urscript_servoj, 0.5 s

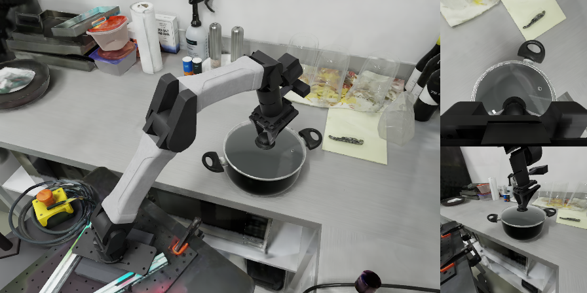R joints -35 134 128 -65 0 0, 401 -284 155, 27 -20 -94, -58 -82 1, 41. Camera -228 -339 787, 65 20 -74, 29 -96 0
servoj([-0.6147, 2.3421, 2.2395, -1.1357, 0.0055, -0.0028])
rq_move(114)

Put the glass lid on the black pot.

servoj([-0.6123, 2.2385, 2.0901, -1.0243, 0.0097, 0.0040])
rq_move(0)
